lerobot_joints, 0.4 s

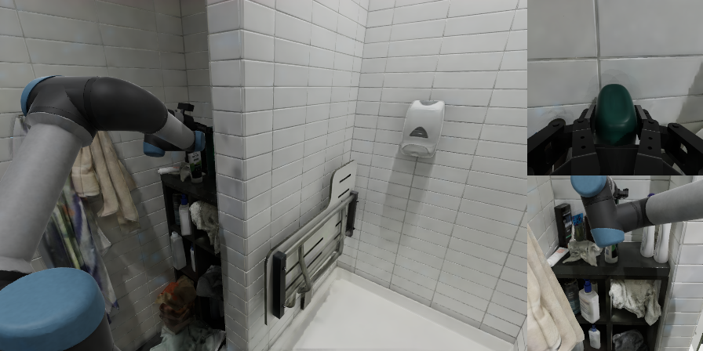R joints -153 -42 66 -175 -133 19, 801 369 334, 88 -31 -35, -33 -94 1, 41. Camera -98 -383 536, 83 45 -34, 48 -88 0
{"j1.pos": -153.1, "j2.pos": -42.2, "j3.pos": 65.8, "j4.pos": -175.3, "j5.pos": -132.7, "j6.pos": 19.3, "grip.pos": 48}

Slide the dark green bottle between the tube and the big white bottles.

{"j1.pos": -154.4, "j2.pos": -55.6, "j3.pos": 89.1, "j4.pos": -187.0, "j5.pos": -130.2, "j6.pos": 17.7, "grip.pos": 1}
